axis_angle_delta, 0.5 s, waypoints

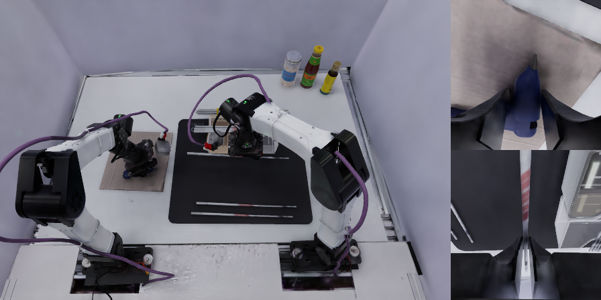R 285 -117 108, 3 2 -100, 100 -8 3, 6. L 296 264 21, 7 -32 -95, -95 -30 3, 37. Camera -98 -26 857, 48 0 -88, -4 -100 -2

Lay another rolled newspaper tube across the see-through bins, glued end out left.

right position: 3.6 -1.2 0.8; rotation: -0.46 0.67 0.58 3.6; gripper: 0.4
left position: -1.2 -6.9 9.5; rotation: 0.15 0.14 0.98 25.8; gripper: 0.0
